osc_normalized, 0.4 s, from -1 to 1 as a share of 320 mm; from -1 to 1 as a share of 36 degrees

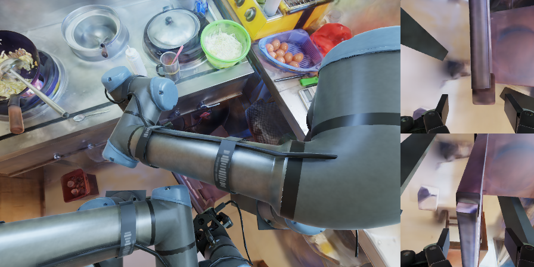R 225 135 126, -40 -25 -88, 53 -85 0, 64. L -30 -10 126, 22 17 -96, 53 -84 -2, 65. Camera 68 12 765, 32 -2 -95, -3 -100 2

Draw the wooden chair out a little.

[0.001, 0.000, -0.071, 0.000, 0.000, 0.000, -0.47, -0.001, 0.000, -0.070, 0.000, 0.000, 0.000, -0.47]
